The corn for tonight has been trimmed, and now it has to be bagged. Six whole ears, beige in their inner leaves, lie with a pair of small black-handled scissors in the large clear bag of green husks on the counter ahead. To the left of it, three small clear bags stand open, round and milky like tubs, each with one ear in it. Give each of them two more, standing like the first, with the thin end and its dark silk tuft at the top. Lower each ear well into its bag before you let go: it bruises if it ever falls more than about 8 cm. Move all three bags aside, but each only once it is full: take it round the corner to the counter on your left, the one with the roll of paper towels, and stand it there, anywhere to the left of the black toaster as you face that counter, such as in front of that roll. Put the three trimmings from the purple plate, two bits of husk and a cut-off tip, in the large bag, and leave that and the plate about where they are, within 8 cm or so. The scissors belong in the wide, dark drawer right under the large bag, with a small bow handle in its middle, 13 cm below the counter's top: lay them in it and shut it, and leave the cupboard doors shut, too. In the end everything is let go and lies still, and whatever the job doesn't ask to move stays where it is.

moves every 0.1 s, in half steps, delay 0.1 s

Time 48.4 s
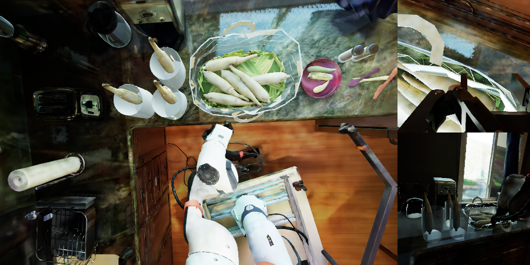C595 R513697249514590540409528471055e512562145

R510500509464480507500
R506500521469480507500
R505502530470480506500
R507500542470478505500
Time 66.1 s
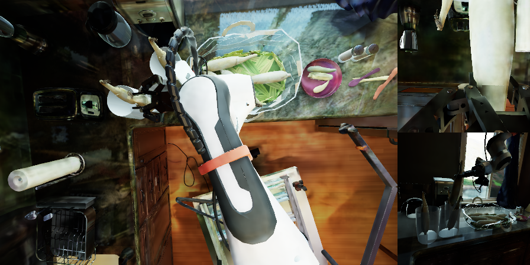C595 R440626267406534498503503400036e537557164

R424518566501476472490
R420534572500474470490
R418544574501472468490
R431542568501476472490
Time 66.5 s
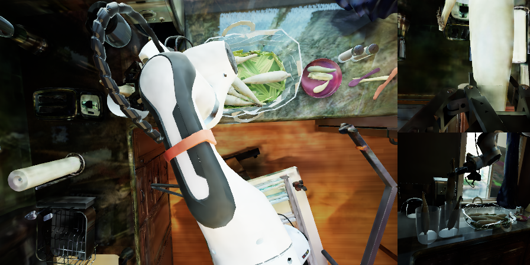C595 R431625273412545488515503401036e529562172

R449568554500484477490
R467592539498490484490
R482590526497492486490
R490596519496494489490
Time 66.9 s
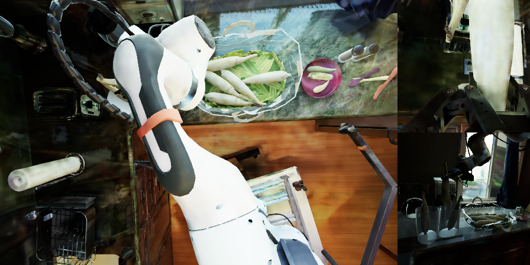C595 R424632279417553483522502402036e521570181

R492596513499494492490
R491582512500494494490
R491588510501496496490
R489596510
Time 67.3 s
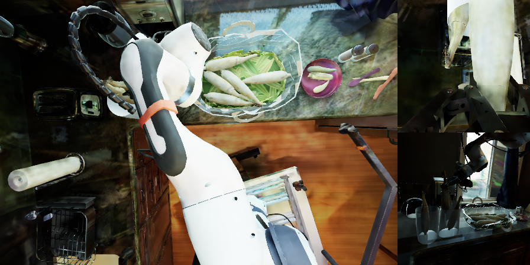C595 R424644279419555480523499403036e518574185

R488584513501498497490
R488592513
R488590515503500497490
R488586515
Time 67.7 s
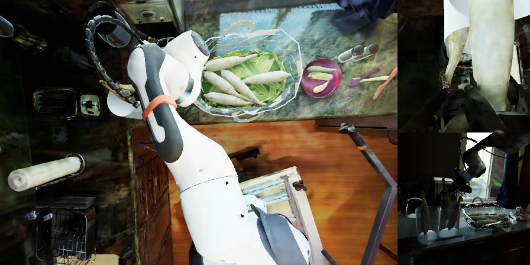C595 R424654279420556479524498403036e516577187

R490566514
R490558512
R490550514503500497490
R490548514
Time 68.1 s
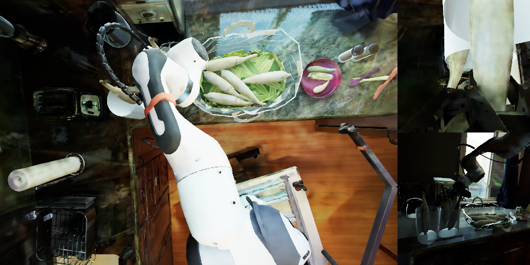C595 R424664279420556478524497403036e514581189

R490546514
R490544514
R488542515
R488540515
